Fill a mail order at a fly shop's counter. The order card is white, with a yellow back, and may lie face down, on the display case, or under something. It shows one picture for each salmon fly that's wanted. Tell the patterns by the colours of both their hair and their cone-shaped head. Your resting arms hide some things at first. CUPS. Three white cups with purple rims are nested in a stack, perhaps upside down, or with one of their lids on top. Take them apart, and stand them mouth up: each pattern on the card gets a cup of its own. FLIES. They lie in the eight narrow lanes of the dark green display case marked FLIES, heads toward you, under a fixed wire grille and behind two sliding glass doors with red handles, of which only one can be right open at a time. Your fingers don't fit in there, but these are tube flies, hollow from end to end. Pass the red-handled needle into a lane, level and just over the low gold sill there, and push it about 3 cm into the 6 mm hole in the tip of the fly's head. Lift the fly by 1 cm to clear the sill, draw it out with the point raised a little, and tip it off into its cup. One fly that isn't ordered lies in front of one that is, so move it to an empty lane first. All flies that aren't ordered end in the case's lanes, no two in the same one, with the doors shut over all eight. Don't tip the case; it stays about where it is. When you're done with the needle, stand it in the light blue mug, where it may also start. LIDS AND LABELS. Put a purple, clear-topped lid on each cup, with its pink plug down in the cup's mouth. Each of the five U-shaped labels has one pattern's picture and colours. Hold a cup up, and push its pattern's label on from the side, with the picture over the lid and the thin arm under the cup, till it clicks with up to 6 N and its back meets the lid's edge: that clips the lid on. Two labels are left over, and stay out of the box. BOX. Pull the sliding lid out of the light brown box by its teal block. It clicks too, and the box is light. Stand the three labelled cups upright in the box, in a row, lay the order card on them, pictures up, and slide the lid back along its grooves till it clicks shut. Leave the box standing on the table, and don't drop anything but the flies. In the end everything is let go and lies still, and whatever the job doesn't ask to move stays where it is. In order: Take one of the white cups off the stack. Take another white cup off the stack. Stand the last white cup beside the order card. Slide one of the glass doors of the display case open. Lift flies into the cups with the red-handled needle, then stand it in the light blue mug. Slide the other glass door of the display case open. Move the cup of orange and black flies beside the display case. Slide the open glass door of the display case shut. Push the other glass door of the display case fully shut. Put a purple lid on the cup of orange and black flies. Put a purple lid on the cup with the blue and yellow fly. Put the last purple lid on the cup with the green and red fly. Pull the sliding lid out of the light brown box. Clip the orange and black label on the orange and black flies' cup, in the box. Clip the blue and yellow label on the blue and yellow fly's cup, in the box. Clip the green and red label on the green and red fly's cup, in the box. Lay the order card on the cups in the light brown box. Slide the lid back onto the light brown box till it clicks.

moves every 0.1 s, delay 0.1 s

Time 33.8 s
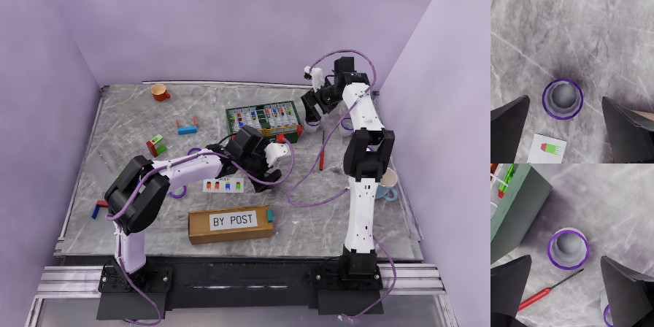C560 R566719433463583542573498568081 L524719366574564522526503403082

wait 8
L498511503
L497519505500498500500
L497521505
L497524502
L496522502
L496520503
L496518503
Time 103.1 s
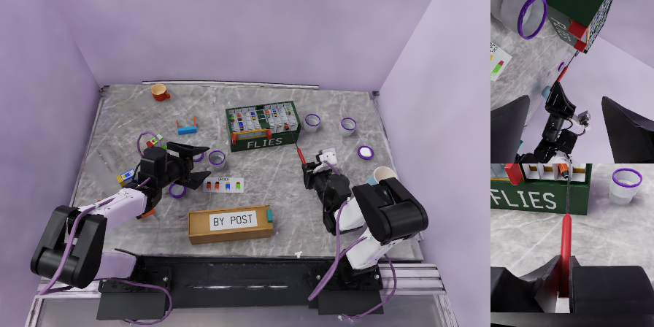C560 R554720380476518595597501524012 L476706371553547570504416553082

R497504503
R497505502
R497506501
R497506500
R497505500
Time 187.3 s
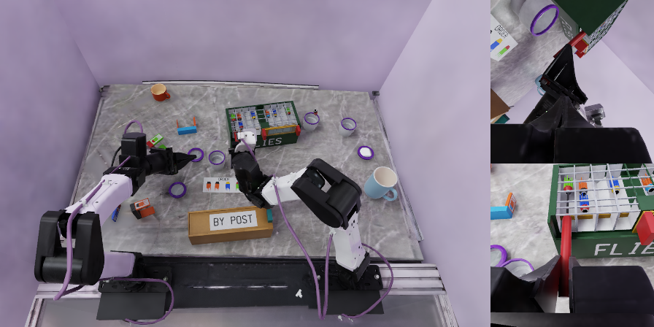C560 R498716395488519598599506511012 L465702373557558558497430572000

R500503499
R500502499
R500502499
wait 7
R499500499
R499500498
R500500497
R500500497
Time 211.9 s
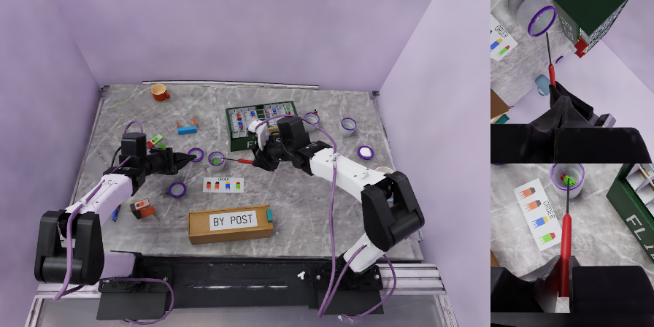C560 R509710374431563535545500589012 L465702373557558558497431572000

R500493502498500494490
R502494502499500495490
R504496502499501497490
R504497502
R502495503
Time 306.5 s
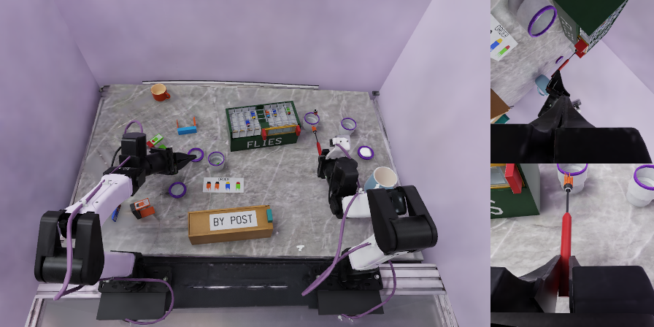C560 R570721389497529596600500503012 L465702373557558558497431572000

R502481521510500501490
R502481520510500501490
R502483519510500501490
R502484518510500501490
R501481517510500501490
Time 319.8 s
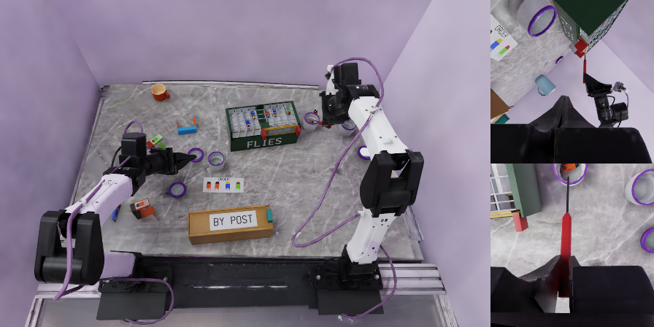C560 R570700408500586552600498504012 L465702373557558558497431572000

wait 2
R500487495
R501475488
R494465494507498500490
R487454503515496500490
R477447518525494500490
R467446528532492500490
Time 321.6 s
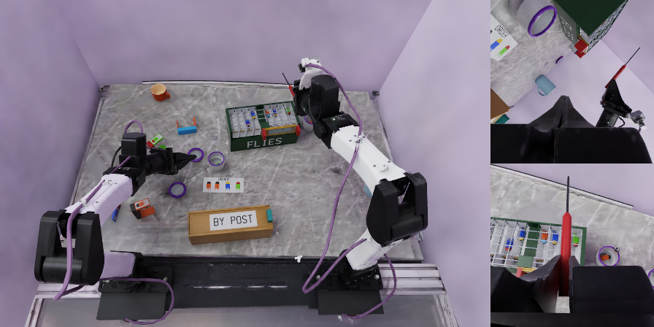C560 R542677415481534592597493522012 L465702373557558558497431572000

R467443479535498511490
R469456474530498512490
R476474474522500511490
R482486476515501510490
R488495478510502509490
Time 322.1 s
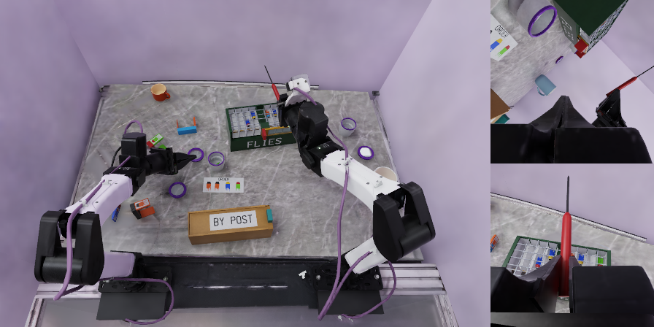C560 R528674405473509596596494527012 L465702373557558558497431572000

R491500478506503509490
R492505476504503509490
R492506475502503508490
R494508474502503508490
R495509474502503508490
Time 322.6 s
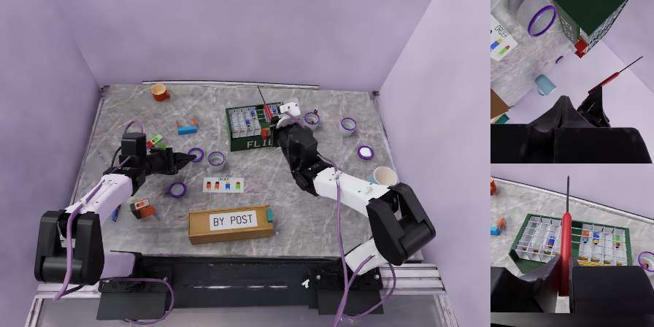C560 R524688395473514595596496527012 L465702373557558558497431572000

R497510474502503508490
R498511474501503508490
R499509474501503508490
R500509473501504508490
R502509473502504508490
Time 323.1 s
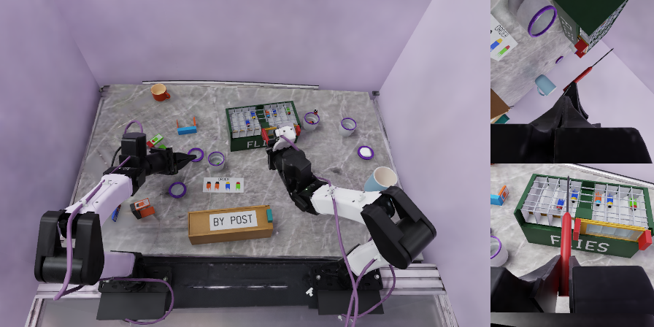C560 R523701384474521594596497527012 L465702373557558558497431572000

R503510472502504507490
R505510472501504507490
R506509473502504507490
R504504483502505507490
R502502493502505506490
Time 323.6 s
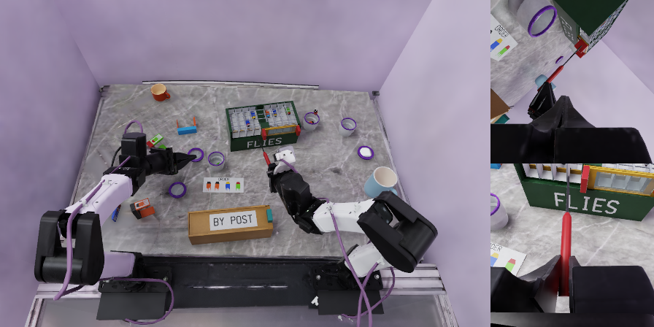C560 R525715371475527593596497527012 L465702373557558558497431572000

R499496507503506505490
R497497513502506504490
R497496512502505504490
R496488512503504505490
R494480512505504507490
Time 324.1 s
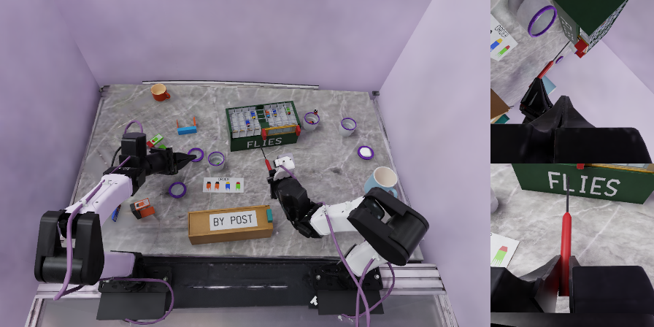C560 R526721370478531592597496524012 L465702373557558558497431572000

R493479511506503507490
R494480511506503507490
R494480510505503506490
R495483509505503506490
R496488506503502504490
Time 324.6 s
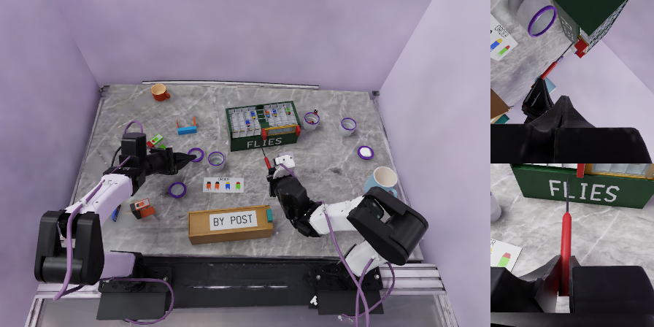C560 R525717372478527594597499523012 L465702373557558558497431572000

R499494503
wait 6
R500501500
R500501501
hold
R499502501
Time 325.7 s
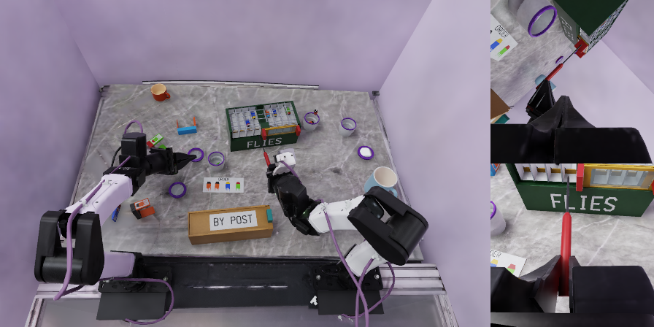C560 R524715373479525595598501521012 L465702373557558558497431572000

R500502501
R500503501
R500503502
R500504502
R500504503
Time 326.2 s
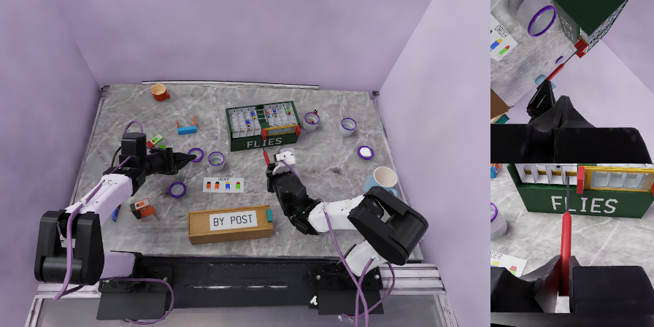C560 R524714374479524595598502521012 L465702373557558558497431572000

R499504503
R499504503499500499490
R499503503
R499503503
R499503504
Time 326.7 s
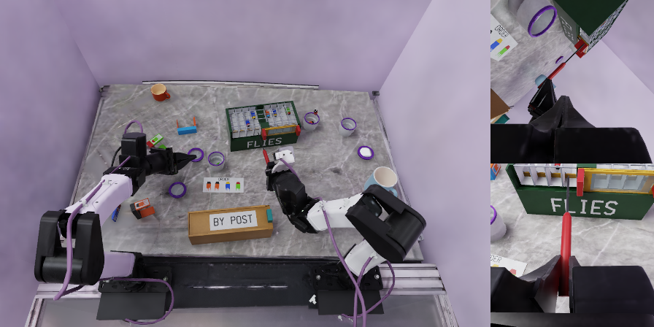C560 R524714375480524595598502520012 L465702373557558558497431572000

R499503505
R499504505499500499490
R499505505
R498504505499500499490
R498504506
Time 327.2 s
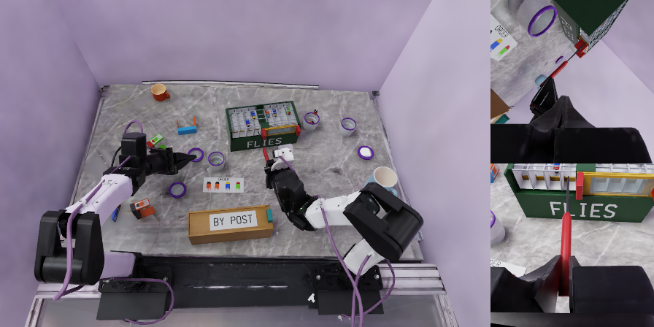C560 R523714377481524595598502519012 L465702373557558558497431572000

R497503507
R498503507499501499490
R498503507
R498503507
R499504506
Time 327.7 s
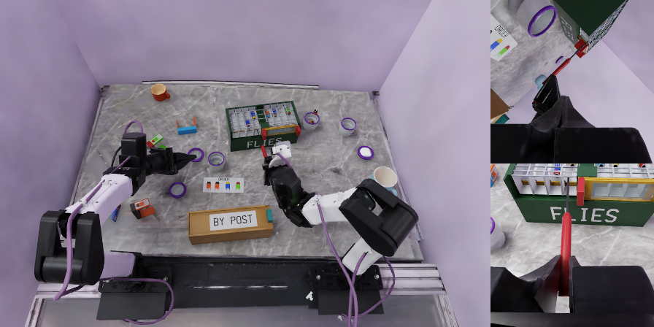C560 R522714379481524595598502519012 L465702373557558558497431572000

R500506506
R500505506499501499490
R499505506
R499505506
R499504507
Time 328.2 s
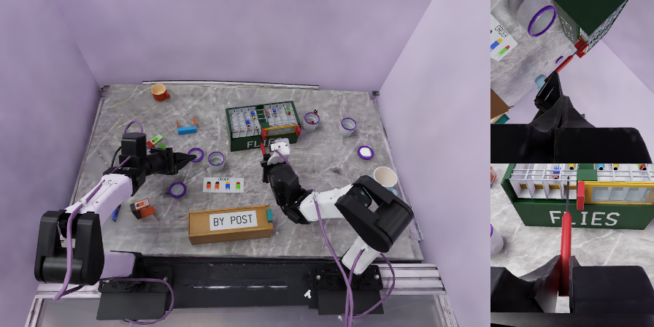C560 R521714382482524595598502518012 L465702373557558558497431572000

R500504507
R500505506
R499505505499500499490
R498504505
R497504506
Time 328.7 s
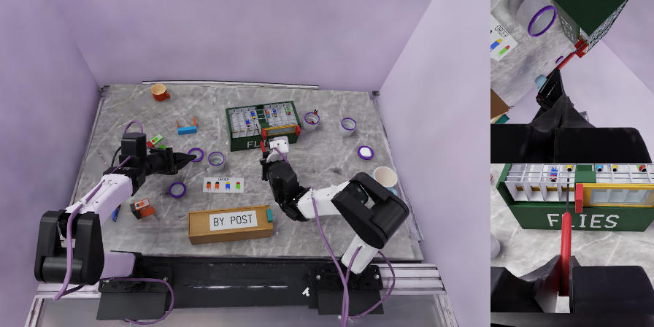C560 R521715384484524596599502516012 L465702373557558558497431572000

R498504506
R499506506499500499490
R499505505
R498505505
R498505505499500499490
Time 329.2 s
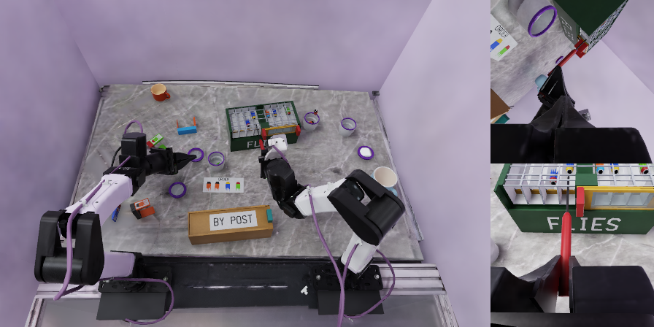C560 R520716386485524596599502515012 L465702373557558558497431572000

R498504506
R499504506
R500505506
R500506503
R500506502
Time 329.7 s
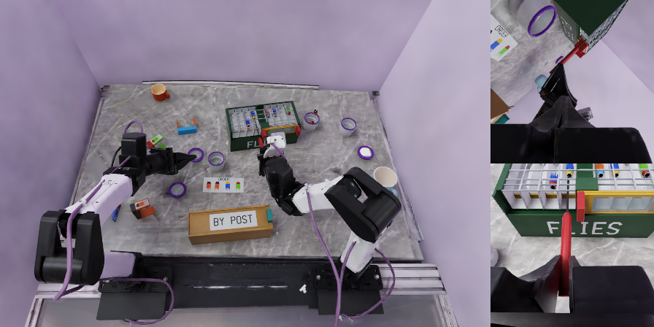C560 R520716388485524596599502515012 L465702373557558558497431572000

R499505500
R499504500
R499504500
R499504500
R499503500
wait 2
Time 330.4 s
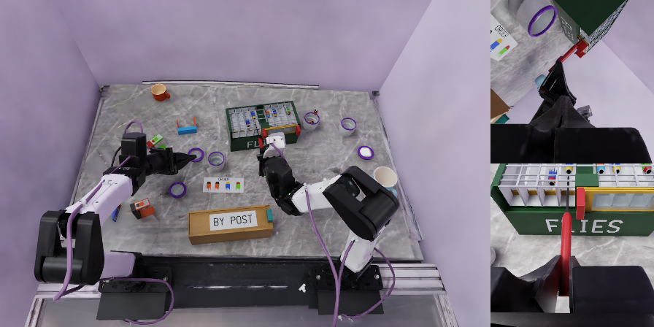C560 R520717388485525596599501515012 L465702373557558558497431572000

hold
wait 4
R500500501
R500500502
R500501503500501499490
R500502503
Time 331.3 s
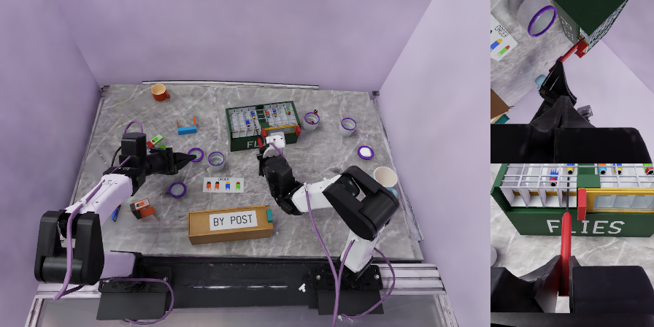C560 R519717389485525596599502515012 L465702373557558558497431572000

R500503502
R501502502
R501502502
R501502502
R501503502
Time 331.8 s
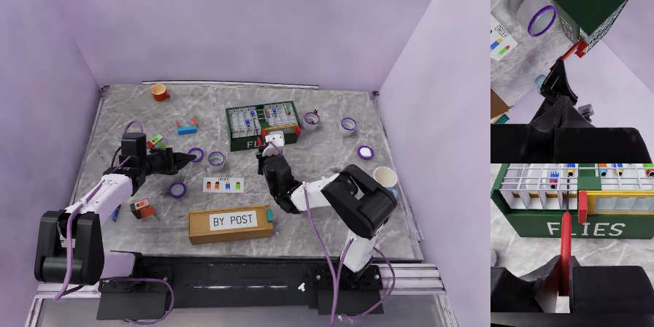C560 R519717390485525596599502515012 L465702373557558558497431572000

R501503502
R501502502
R500501503500501499490
R500502502
R500502502
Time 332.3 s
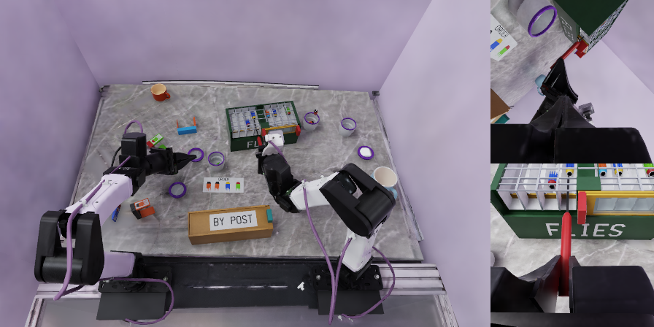C560 R519717391485525596599502515012 L465702373557558558497431572000

R501502501
R501502501
hold
R502501500
R502501500
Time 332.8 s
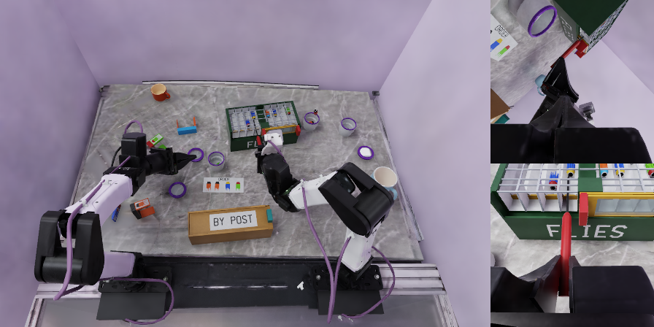C560 R518718391486525596599502515012 L465702373557558558497431572000

R502501500
R502501500
hold
R502501500
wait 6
R501501501
hold
R500501502
R500500502
R499499502
R499500502500501500490
R499500502
R499500503
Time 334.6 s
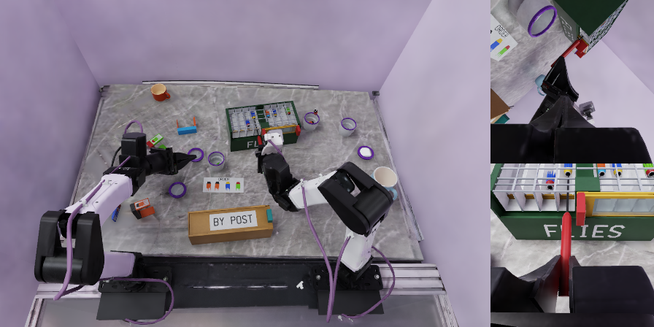C560 R519718392487526596599501514012 L465702373557558558497431572000

R499500502
R499500502
R499500502
R499500502
R498500502
